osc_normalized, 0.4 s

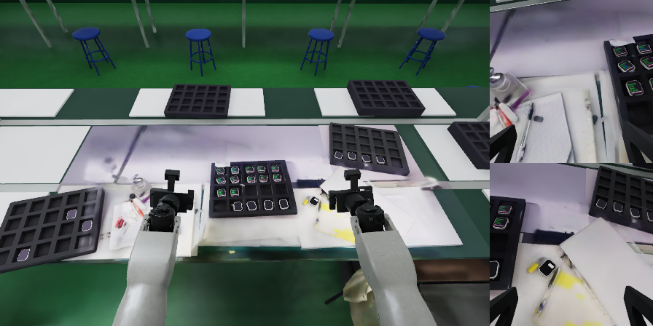R 600 -292 266, 80 -9 -59, 2 -99 17, 89. L 603 295 261, 79 10 -60, 0 -99 -16, 89. Base. Camera 157 62 982, 62 -1 -78, -1 -100 1

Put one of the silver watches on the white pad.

[0.000, 0.000, 0.000, 0.000, 0.000, 0.000, -0.99, 0.000, 0.000, 0.000, 0.000, 0.000, 0.000, -0.98, 0.125, 0.014, 0.006]
